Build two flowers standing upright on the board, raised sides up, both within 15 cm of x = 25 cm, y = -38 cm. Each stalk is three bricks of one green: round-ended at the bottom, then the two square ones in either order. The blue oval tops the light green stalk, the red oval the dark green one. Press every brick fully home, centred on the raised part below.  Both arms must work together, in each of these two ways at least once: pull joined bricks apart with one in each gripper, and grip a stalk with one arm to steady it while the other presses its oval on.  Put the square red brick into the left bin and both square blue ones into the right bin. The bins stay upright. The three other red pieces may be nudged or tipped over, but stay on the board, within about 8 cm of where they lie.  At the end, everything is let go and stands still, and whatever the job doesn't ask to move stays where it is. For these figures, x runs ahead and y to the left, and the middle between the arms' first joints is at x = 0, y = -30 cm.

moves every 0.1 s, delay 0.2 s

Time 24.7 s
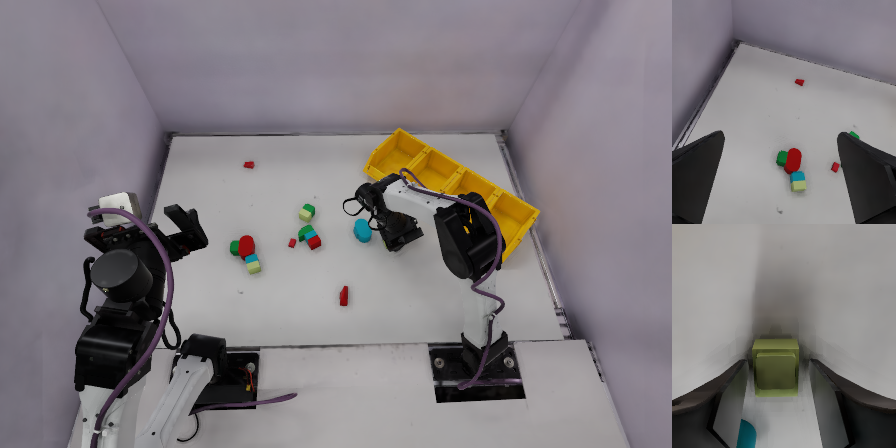C560 R548734371547587515530500405048 L427644333479511597596482522095

R500487502 L494505513498499500500
R500476502 L488510526496499500500
R500472502 L487511530495499500500
R498461504 L500519537494504499500
R498454503503499501500 L513521539494508499500
R499448502503499501500 L515522538495506499500
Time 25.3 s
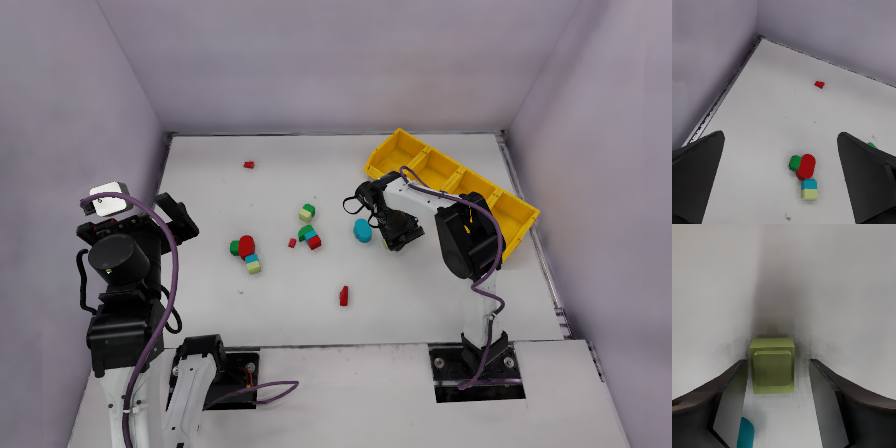C560 R548732370548587513530497405048 L420647338470517594593482533095

R499448502504499502500 L517524534495502499500
R500452500503500501500 L519526529494498498500
R501457499 L521527524494496498500
R501467499 L511516515498494498500
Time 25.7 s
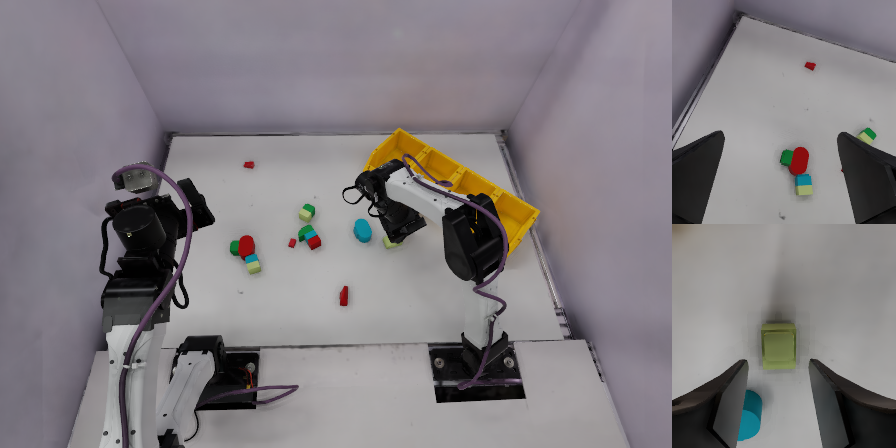C560 R547722371548587514530498405048 L426656349478527594595484526095

R501476498 L510517511497492497460
R501482498 L515519509496491497460
R500484500503499502500 L525523510494492496469
R499484502504499502500 L518519507495493497495
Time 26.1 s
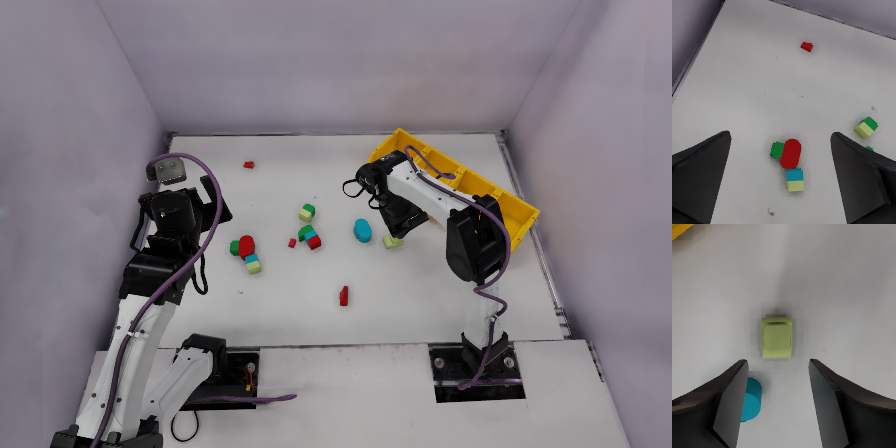C560 R548716371549587513530497405048 L432664355478536591595486529070

R499484502504499502500 L515521505493491497500
R499486502504500502500 L516522502492491497500
R499489502503500501500 L525522501491492497500
R499495502 L519515500494493498500
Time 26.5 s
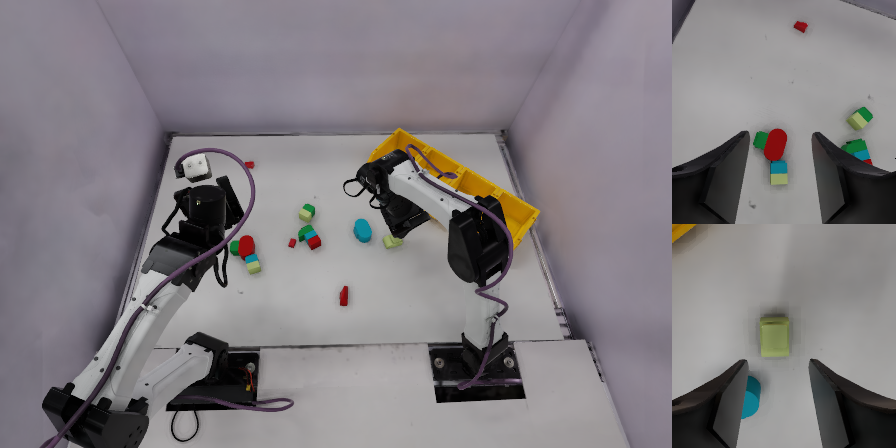C560 R548714371548587513530498405048 L440673359477544587594487532053

R499499502 L518514500494492498500
R500502501 L519514498494491497500
R501502501 L527517499491492497500
R501502501 L520515499493493498500
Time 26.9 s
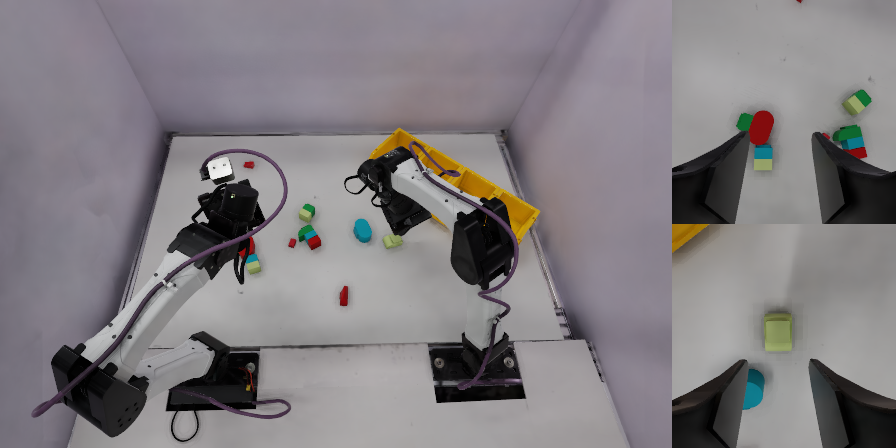C560 R548712371547587515530500405048 L449680360475553581593488535053

R500502501 L518516497493492498500
R500502501 L519515496493492498500
R500502501 L528517497491492498500
R501502501 L520514497493494499500
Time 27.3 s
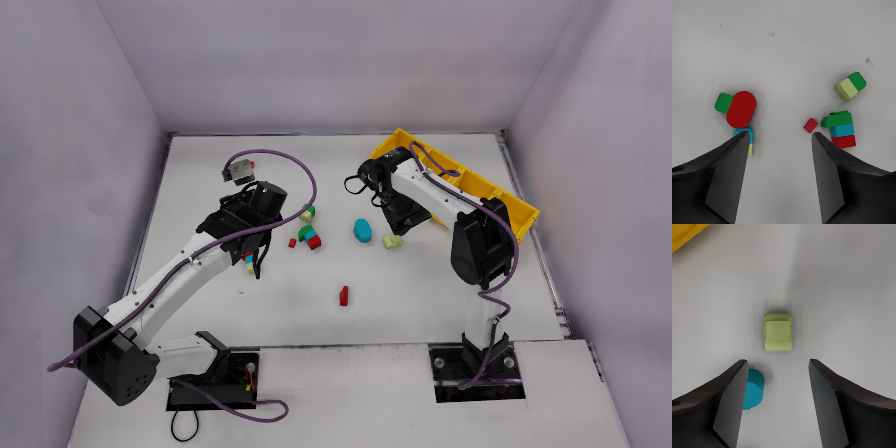C560 R548712371547587515530500405048 L458687360475561575591490539053

R501502501 L519517495493493500500
R501502501 L520516493493493499500
R500502501 L529519495491494499500
R500502501 L521515495493495500500
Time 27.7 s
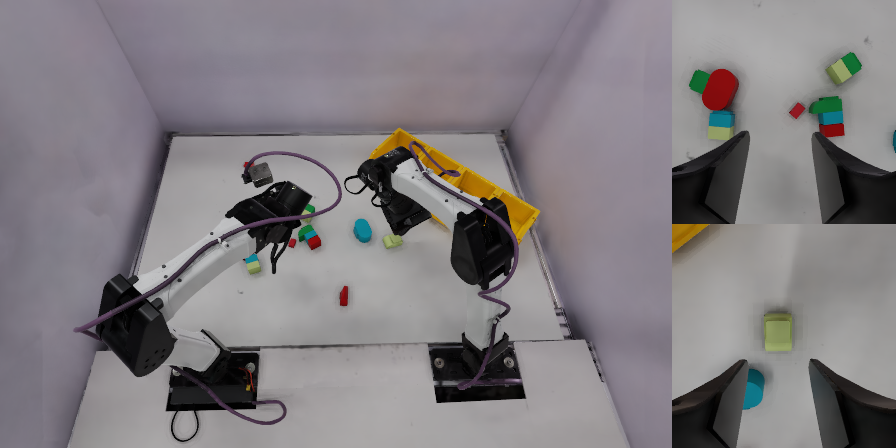C560 R548712371547587515530500405048 L467693361473568568590492544053

R500502501 L520518493492495500500
R501502501 L523517492492495499500
R500502501 L532520493491496498500
L524518492492497499500
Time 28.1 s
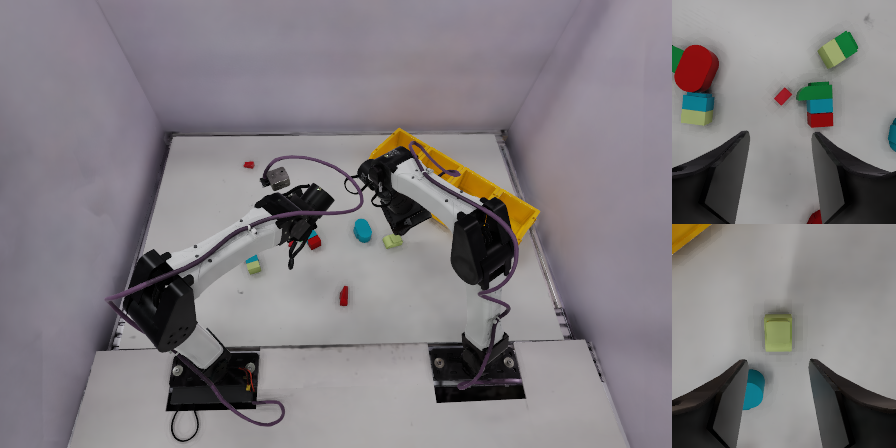C560 R548712371547587515530500405048 L475700361471573562588495547053

L522521491492497499500
L520518492493497499500
L523518494493497499500
L522519494493497499500
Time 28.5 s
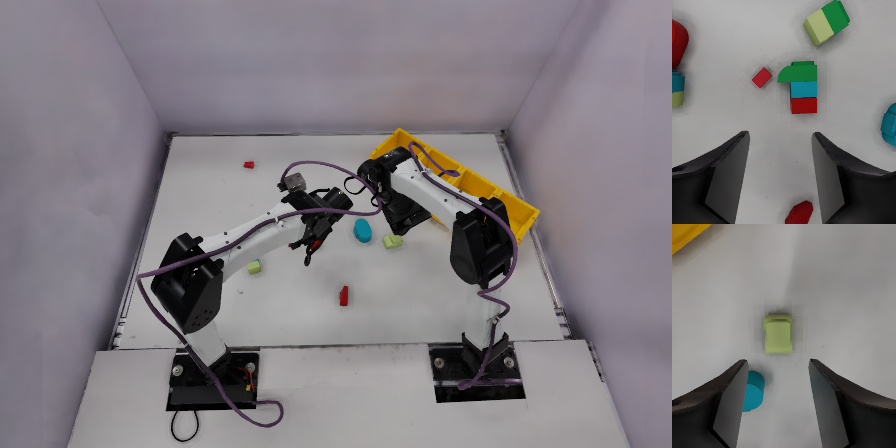C560 R548712371547587515530500405048 L484707361471578556587496550053

L513512493494498500500
L505509496496498500500
L501507497497499500500
L500509499
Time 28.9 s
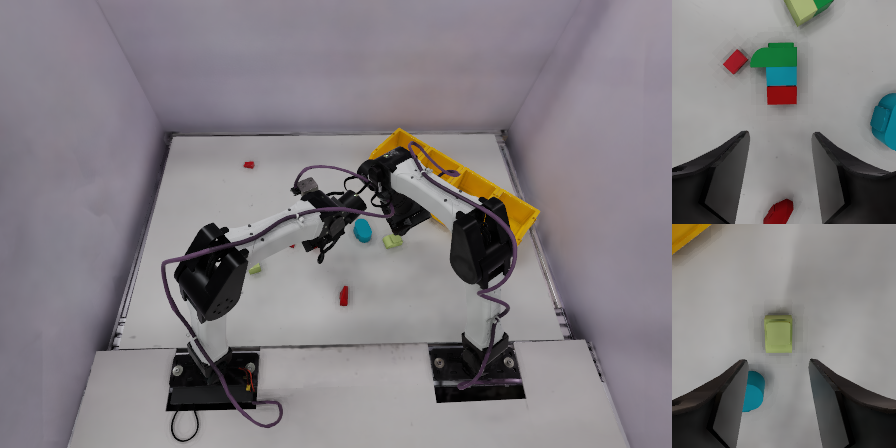C560 R548712371547587515530500405048 L491713362472581552586497551053

L498510499497499501500
L498511500498499502500
L497511500498499502500
L497511500498499502500
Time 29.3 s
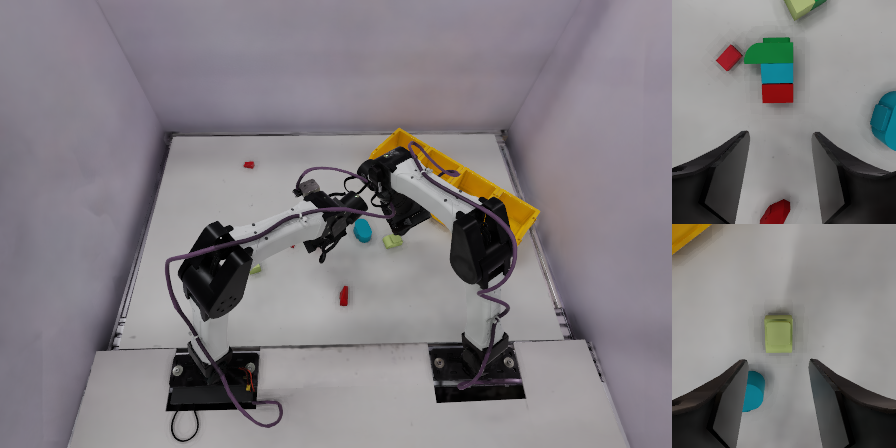C560 R548712371547587515530500405048 L492715362473582550586497551053

L496511500498499502500
L495509499497499502500
L494507498497499502500
L493504497498499502500
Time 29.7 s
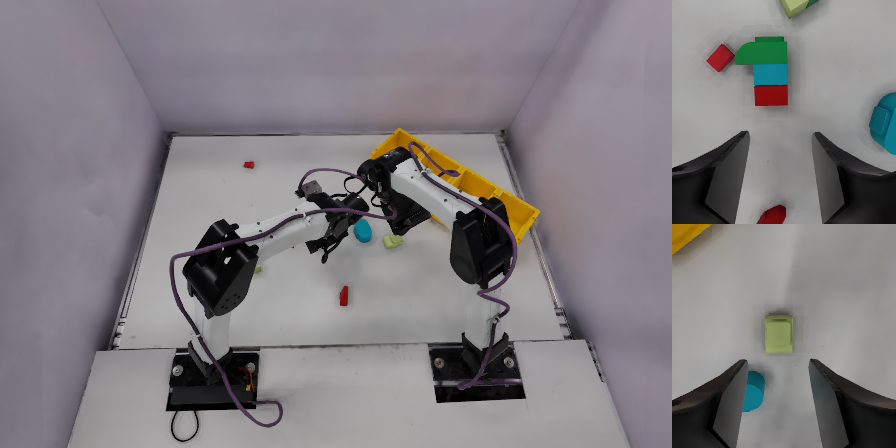C560 R548712371547587515530500405048 L494718363473582550586497551053

L492503497498499502500
L492502497498499503500
L491502497498499503500
L491502497498499503500
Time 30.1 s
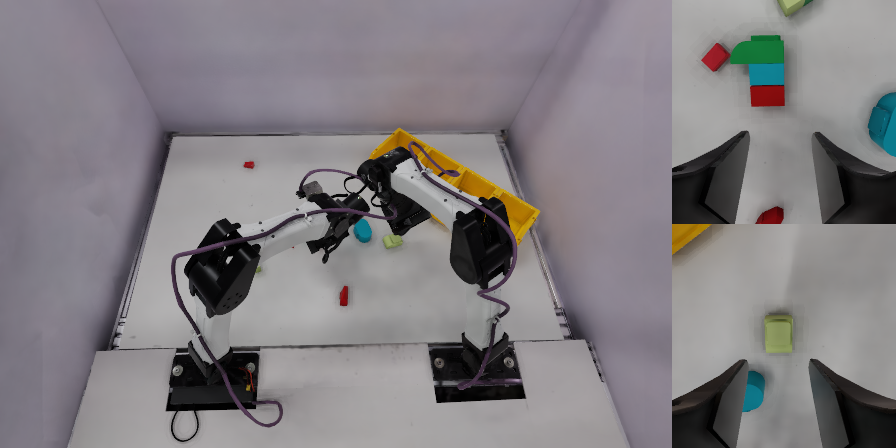C560 R548712371547587515530500405048 L494719363474582550586496551053

L493502497498499503500
L494502497
L496502497
L498501498
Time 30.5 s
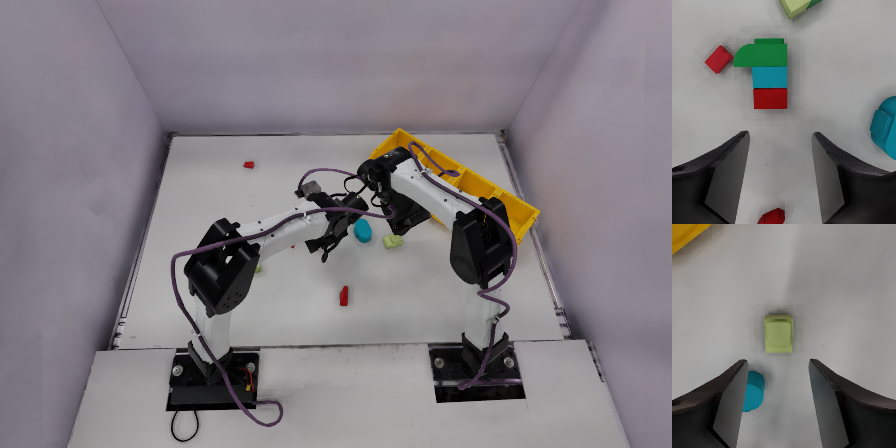C560 R548712371547587515530500405048 L493719363473583549586497552053

hold
hold
hold
hold
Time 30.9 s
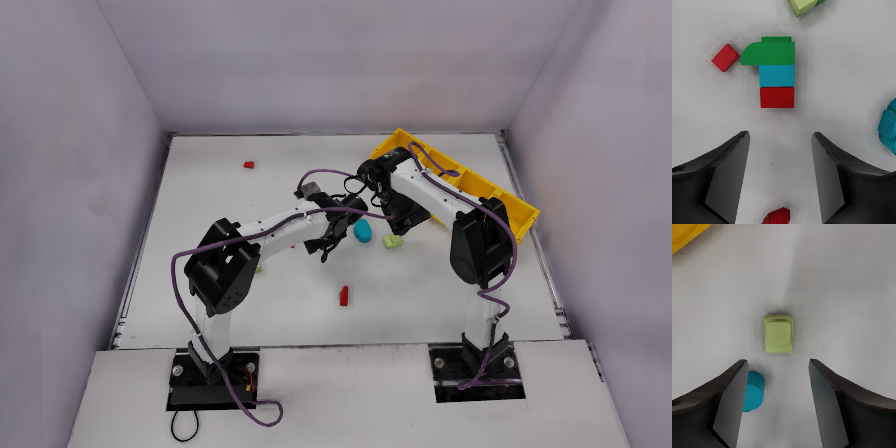C560 R548712371547587515530500405048 L492719362471583548586499552053

hold
L495509506499500498500
L491516511498500497500
L490517511497500497500
L495516513498501496500
L502514512499503496500
L504514510500504497500
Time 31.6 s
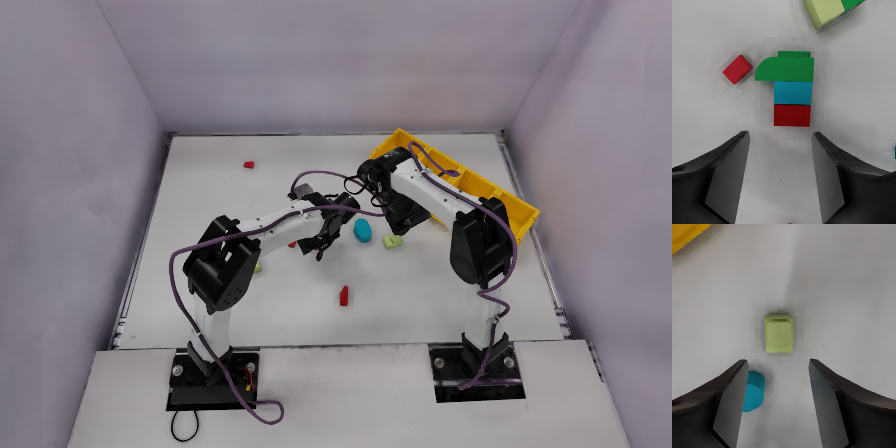C560 R548712371547587515530500405048 L488723364469584545583501555053

L504513509500504498500
L503511508500503498500
L504508508500503498500
L503508507500503498500
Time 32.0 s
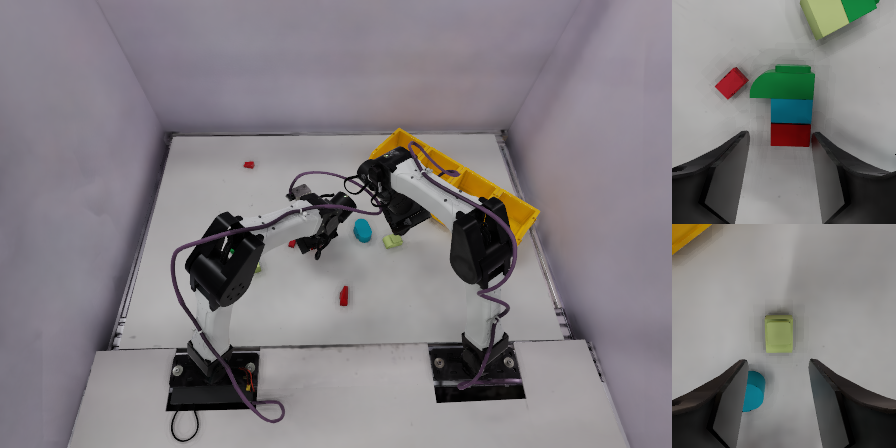C560 R548712371547587515530500405048 L487728366470584545584501555053

L502508507500503498500
L502508506500503498500
L502506505499503498500
L504503504499503498500
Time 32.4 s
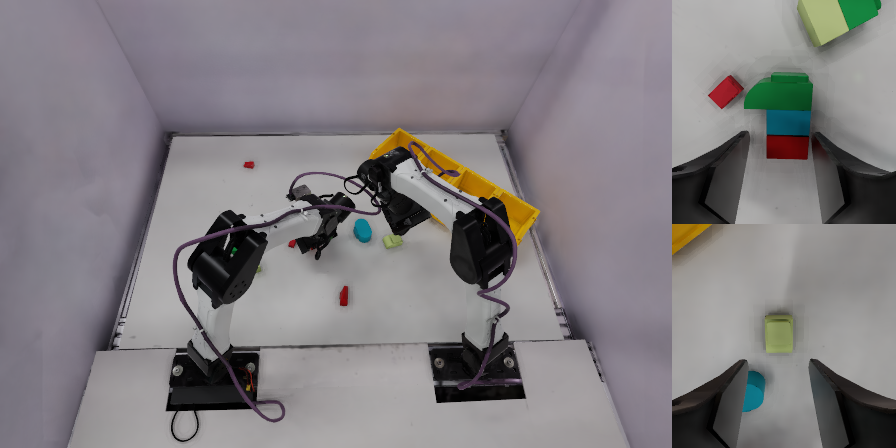C560 R548712371547587515530500405048 L486730368470584545584500555053

L504502503499503498500
L504500503500503498500
L505500503500503497500
L504500503500503498500
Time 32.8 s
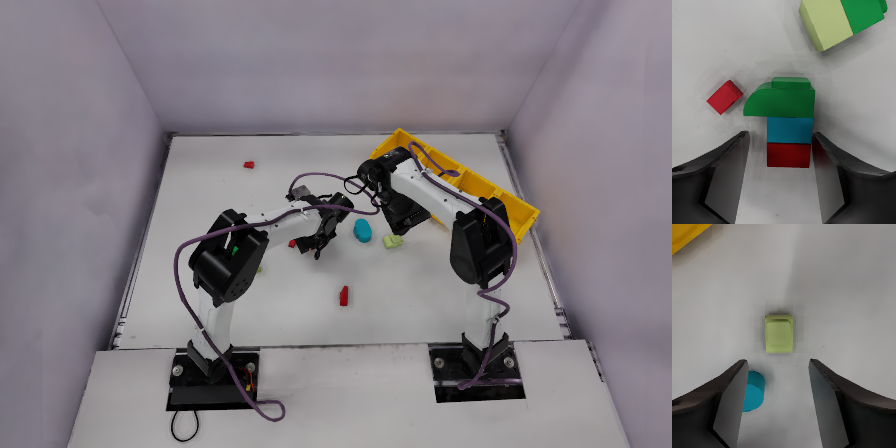C560 R548712371547587515530500405048 L486731368470584545584501555053

L503500502500502498500
L502499501
hold
hold
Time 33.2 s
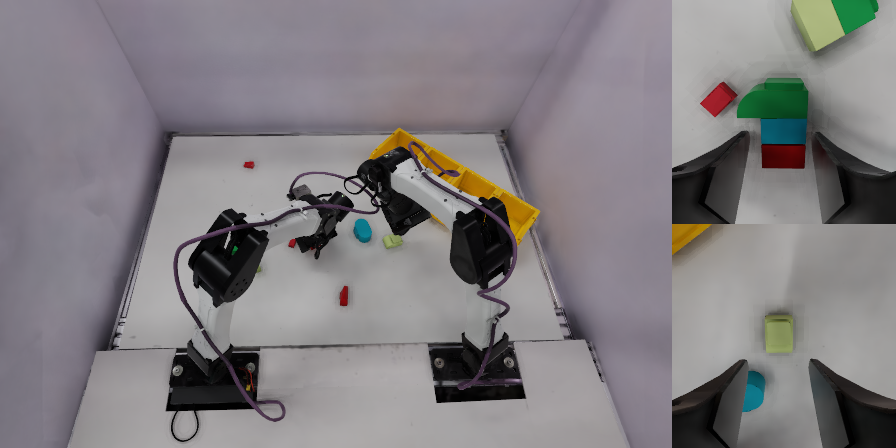C560 R548712371547587515530500405048 L487731369472585545585499553053

hold
hold
hold
L500499500500500500460
L500498500500500500460
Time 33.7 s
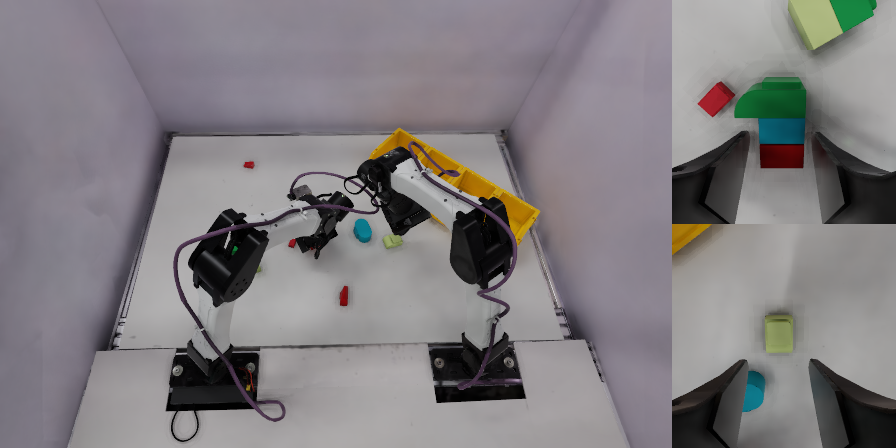C560 R548712371547587515530500405048 L487732369473585545585499553053

L500499500500500500460
L500499500500500500470
L500499500500500500470
L500499500500500500470
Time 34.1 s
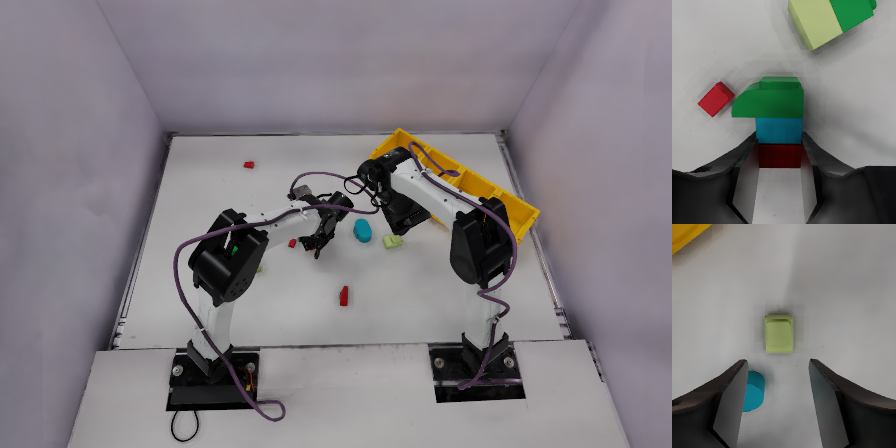C560 R548712371547587515530500405048 L487732369473585545585499553031

R494495502500492503500 L500484500
R488490505501485506500 L500469500
R488490504501486506500 L500468501
R486486504501482508500 L502463503505505498490
R484483503501479510500 L502462503509510498490
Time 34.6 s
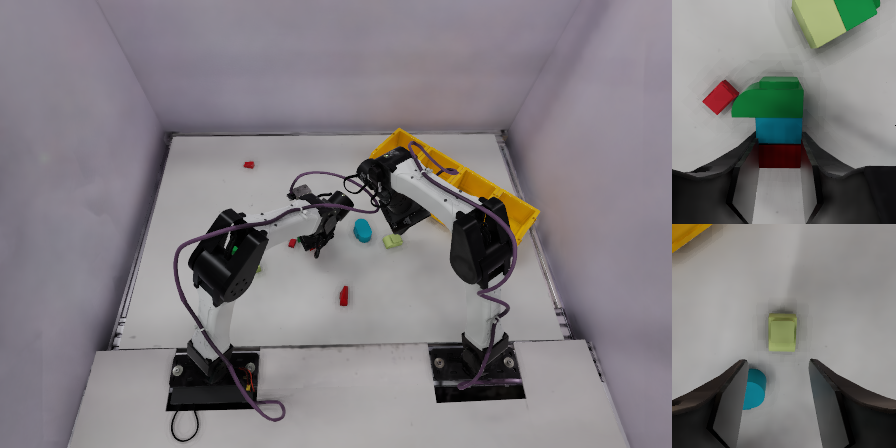C560 R547712373546587518535501406048 L487730368472585544585501553031

R481481503501474512500 L503468503513516498490
R481481502500472512500 L505475505515519499490
R481484501500471512500 L509482509518522499490
R480486501500470512500 L512484514520523499490
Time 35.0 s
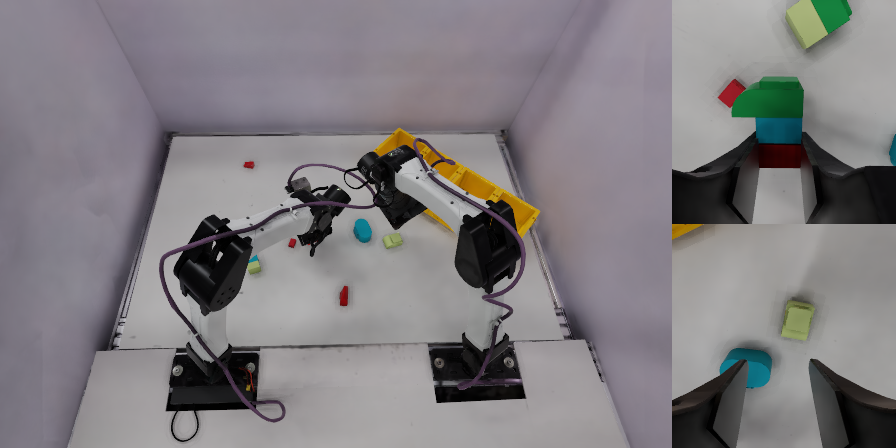C560 R543709375536590526550505414048 L486722368477583550589497545031

R482487501500470512500 L515483515522524498490
R481486502501469513500 L518480517523524497490
R481485502501469513507 L521477518524525496490
R480485502502469513507 L524477518524526495490
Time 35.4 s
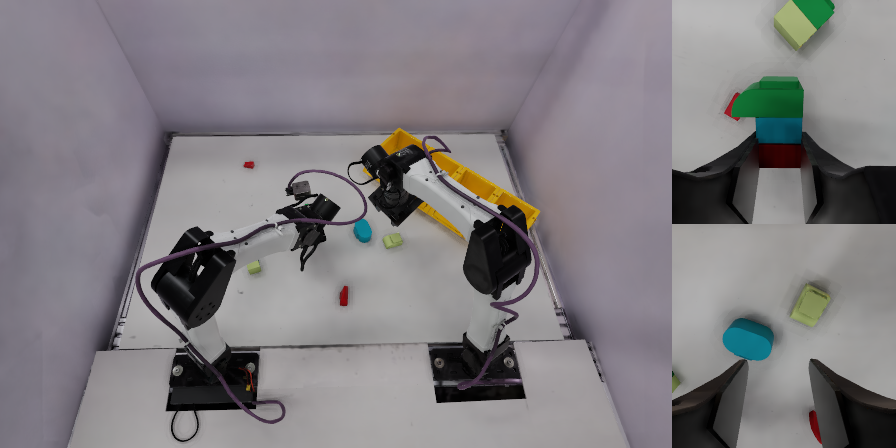C560 R538706375521592532569509429048 L484722367488577563596494526031

R480484502502469513505 L524477517523526495490
R480485502502469514500 L525476516523527494490
R480484501502468514500 L524474517524527494490
R479483501503468514500 L524473516524527493490
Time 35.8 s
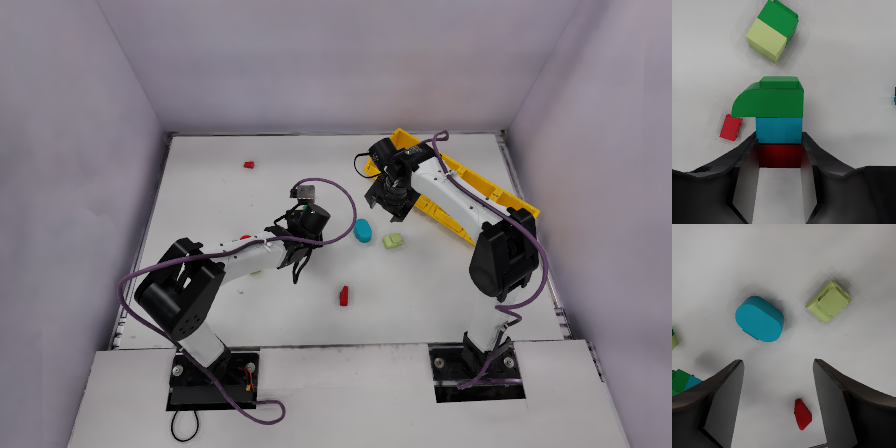C560 R534704376504594534584516448054 L486722369503567574600492503031

R478481501504468515500 L522472517524526493490
R477479502505468515500 L523470517525526493490
R476477504505468516500 L523469516525527493490
R475476506506468516500 L523468515526527492490
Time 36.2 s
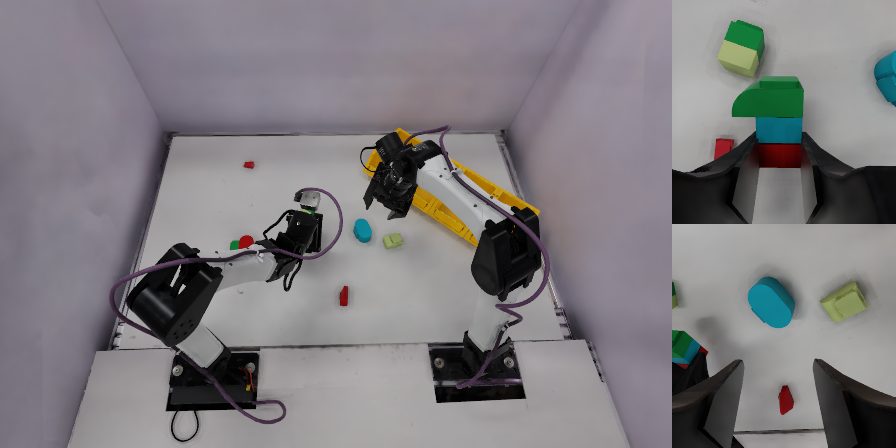C560 R531703376487594531592523469054 L488722370522556580597493479031

R474478507505468516500 L523469513525528492490
R474485505504467515500 L523471512525528493490
R474490503502467515500 L523475510524529494490
R476492500501467514500 L522479507524529495490
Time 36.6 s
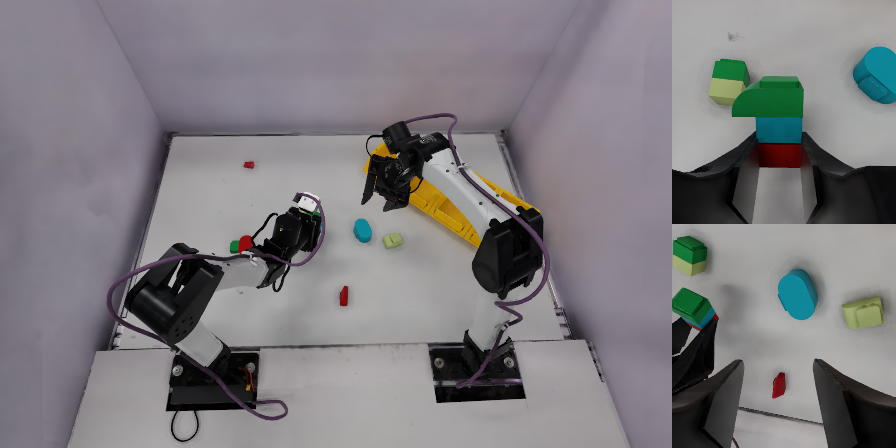C560 R526697378469591529594534493054 L489720373541542581590495457031

R475490499501468515500 L522479505524529495490
R474489498502468515500 L522478504524529495490
R473492497501468515500 L522476503525530495490
R472495496501467515500 L521476502525530495490
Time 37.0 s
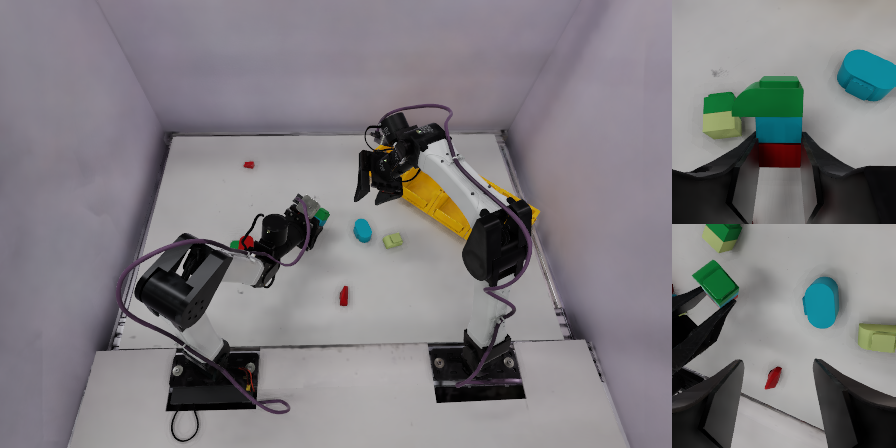C560 R521696380455587519589543517054 L491719376559530575579501438031

R474500495501473513500 L520477500523527495490
R477504492500478511500 L519476500520523496490
R481503490500484510500 L518474501518519496490
R483500493501487509500 L516474503517516495490
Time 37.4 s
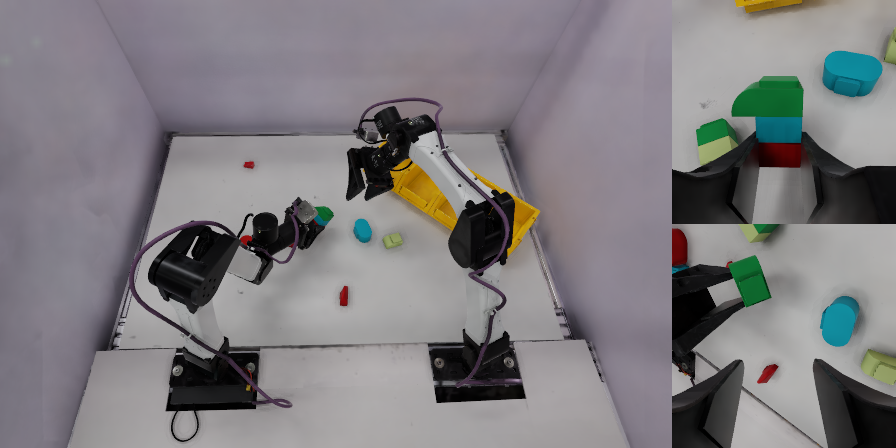C560 R515696381445583508579549537054 L493719377574520564563509423031

R482499495501489509500 L514478504515513496490
R481500495501489509500 L511483503512511496490
R482499495501491508500 L513483503515515497490
R483496495501492508500 L514482505518519496490
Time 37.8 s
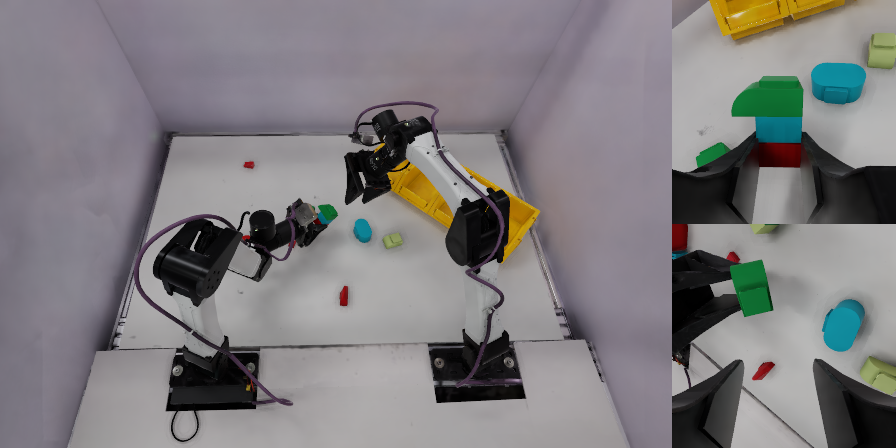C560 R514699380442582503575551542054 L496717377582513556554515417031

R485493496502493508500 L513483505517517497490
R486493496502493508500 L511485502513513497490
R486493497502494508500 L509484498510509498490
R486493497501494507500 L509485499509507497490
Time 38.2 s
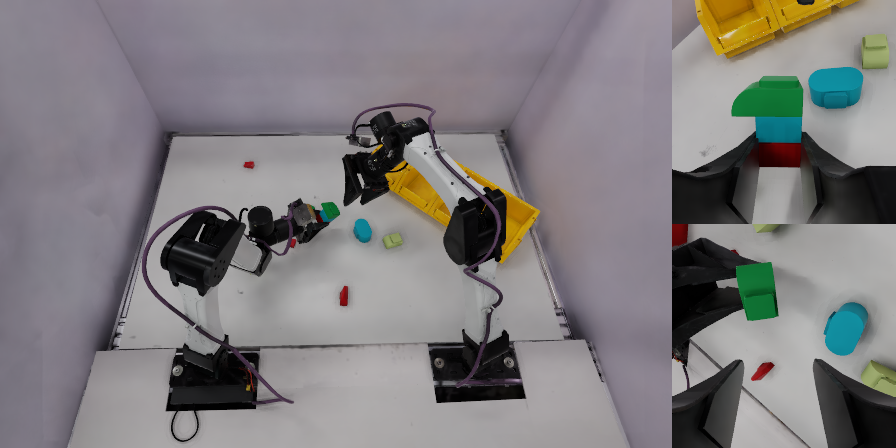C560 R513700380442581501574552543054 L497716378588508547545522413031

R487494497501495507500 L507486501508505498490
R490495498501496505500 L507487502507504498490
R495498498500498503500 L505490502505503498490
L503495501503502499490
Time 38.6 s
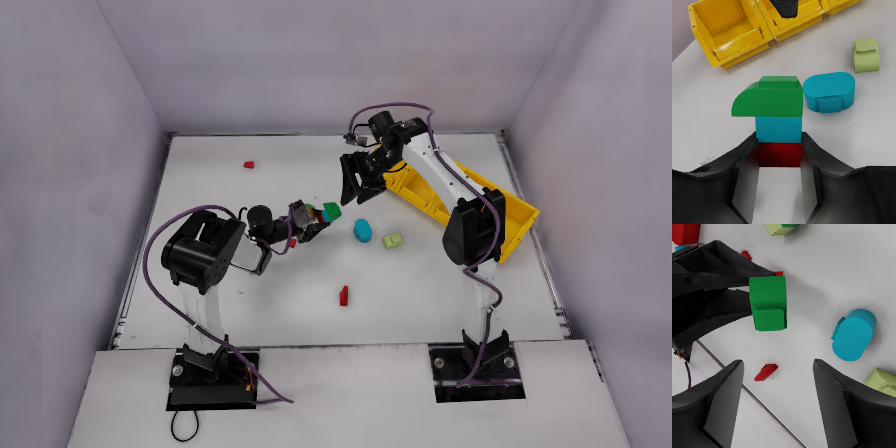C560 R511698379438579500569555547054 L498714378590505543541525412031

L502499500
L501502499
hold
hold
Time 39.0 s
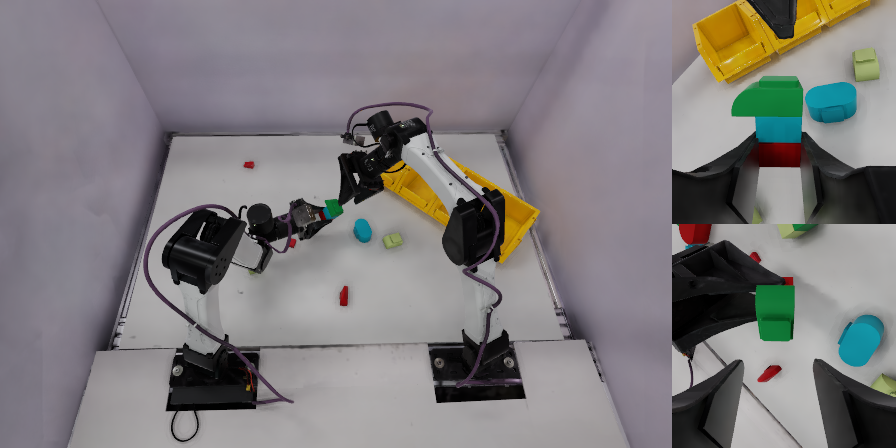C560 R510698379436577499567556548054 L499712378591502541539528412031

R502501500
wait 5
R494508499501501498500
R488513498502501497500
R486514498502501497500
R484513499503501498500
R486511503503502499500
R490512505502503499500
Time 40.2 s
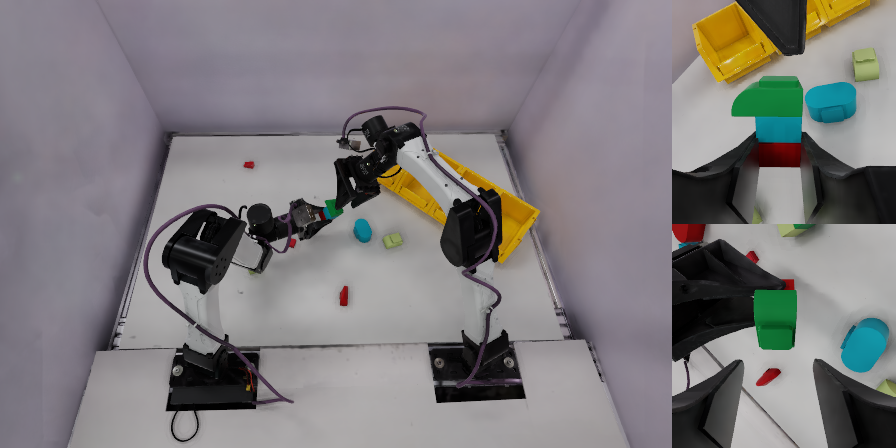C560 R507701378437578498567555549054 L499712378591502541539528412031

R492511505502503499500
R492510504501502499500
R492511503
R492511502
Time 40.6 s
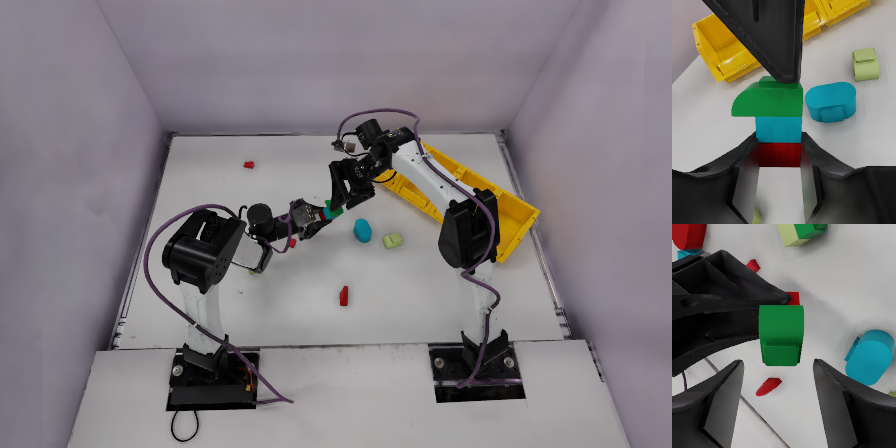C560 R504703378437578500568554550054 L499712378591503541539528412031

R492511503
R493509503
R495507502
R497506501
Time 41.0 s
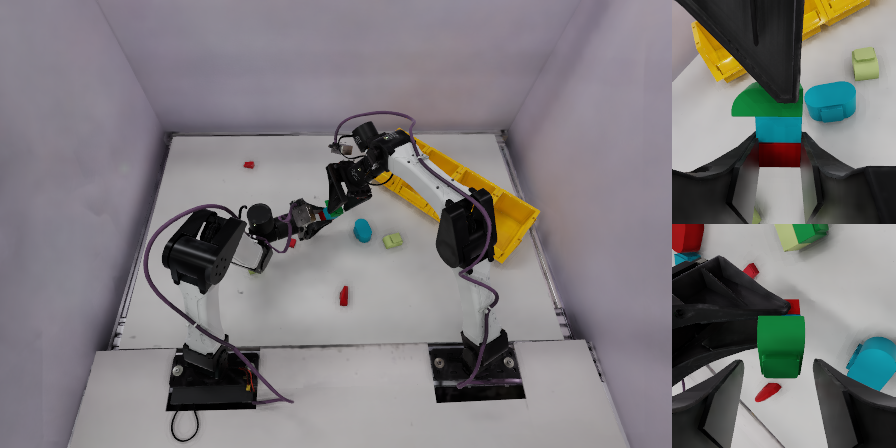C560 R503705378437578500568554550054 L499712378591503541539528412031

R498506501
R498505501
R498505501
R498504501
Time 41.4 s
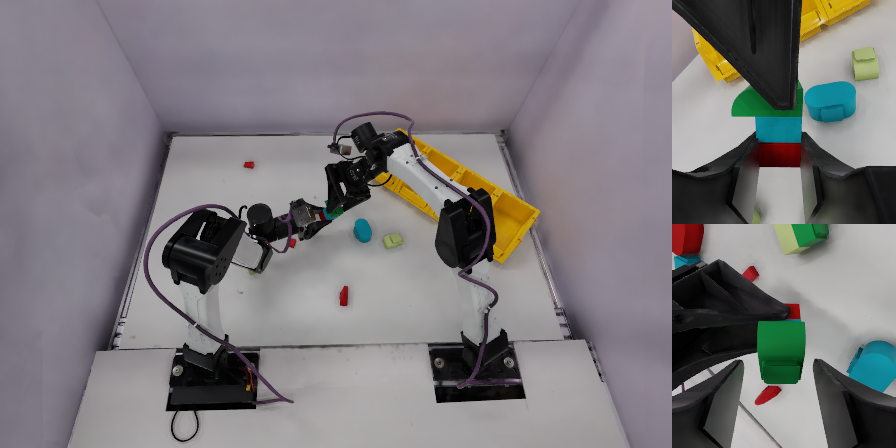C560 R502706378437578500568554550054 L499712378591503541539528412031

R499504500
R500503500
hold
hold
